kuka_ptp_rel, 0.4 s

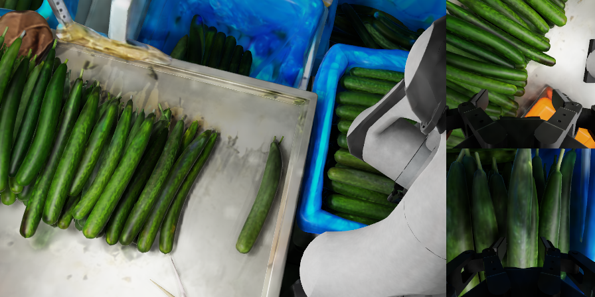R joints -29 17 -6 -166 15 175 24, 216 -469 294, -12 7 -99, -86 49 14, 46. L joints 1 -40 -1 -154 1 113 45, 331 285 632, -1 1 -100, -100 -1 1, 85. Camera -29 -37 1440, 33 -7 -94, -21 -98 0

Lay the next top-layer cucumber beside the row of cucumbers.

R: PTP_REL {A1 -0.06, A2 0.10, A3 0.13, A4 -0.02, A5 0.08, A6 0.11, A7 0.00}
